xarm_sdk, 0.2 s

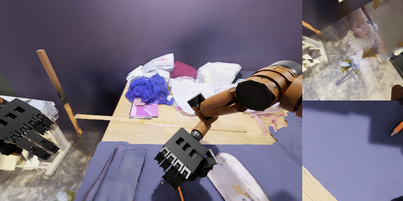R 312 -96 48, -9 12 -99, 19 -97 -14, 28, tips -95 -80 143, -88 -104 145, -65 -122 144, -37 -90 42, -19 -109 35. L 398 471 138, 2 11 -99, 22 -97 -11, 101, tips -97 62 158, -140 167 148, -116 190 146, -37 90 42, -18 109 35. Base. Camera 92 0 601, 80 -1 -60, -1 -100 0
right.set_servo_cartesian([312.1, -96.0, 47.8, -172.0, 3.6, 11.7])
right.set_gripper_position(157)
right.move_thumb(-94.9, -79.6, 142.9)
right.move_index(-88.4, -103.9, 145.2)
right.move_middle(-65.1, -121.9, 144.0)
right.move_ring(-37.3, -90.2, 42.3)
right.move_little(-18.9, -108.9, 34.8)
left.set_servo_cartesian([397.6, 471.2, 138.5, -173.8, -2.3, 12.7])
left.set_gripper_position(571)
left.move_thumb(-97.4, 62.4, 158.3)
left.move_index(-139.6, 167.3, 147.6)
left.move_middle(-116.3, 189.6, 145.9)
left.move_ring(-36.9, 90.5, 42.3)
left.move_little(-18.5, 109.0, 34.7)
base.move(0.0, 0.0, 0.0)

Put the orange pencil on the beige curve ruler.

right.set_servo_cartesian([310.4, -95.2, 40.6, -172.0, 3.6, 11.7])
right.set_gripper_position(156)
right.move_thumb(-95.1, -79.7, 142.8)
right.move_index(-88.9, -104.7, 145.5)
right.move_middle(-65.2, -121.8, 143.4)
right.move_ring(-37.2, -90.4, 42.6)
right.move_little(-18.9, -109.0, 35.0)
left.set_servo_cartesian([397.3, 471.3, 138.5, -173.8, -2.3, 12.7])
left.set_gripper_position(565)
left.move_thumb(-97.7, 61.9, 158.6)
left.move_index(-139.7, 167.3, 147.1)
left.move_middle(-116.3, 189.5, 145.8)
left.move_ring(-36.8, 90.5, 42.7)
left.move_little(-18.2, 108.9, 35.3)
